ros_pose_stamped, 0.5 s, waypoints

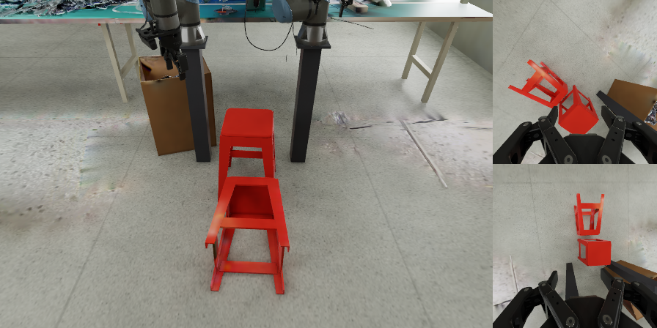R -356 -284 219, -5 10 -99, 5 99 10, 88. L -537 269 69, 10 2 -99, 77 63 9, 88. Camera -1612 -3 553, 76 2 -64, 1 -100 -1
right_pose: {position: {x: -0.3564, y: -0.2841, z: 0.2185}, orientation: {x: -0.022, y: -0.998, z: -0.049, w: 0.025}}
right_gripper: {position: 0.0876}
left_pose: {position: {x: -0.5366, y: 0.2691, z: 0.0692}, orientation: {x: 0.427, y: 0.903, z: 0.032, w: 0.041}}
left_gripper: {position: 0.0876}

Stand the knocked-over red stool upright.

right_pose: {position: {x: -0.3565, y: -0.2839, z: 0.2186}, orientation: {x: -0.021, y: -0.998, z: -0.048, w: 0.025}}
left_pose: {position: {x: -0.5680, y: 0.1289, z: -0.0488}, orientation: {x: 0.552, y: 0.829, z: 0.095, w: -0.004}}
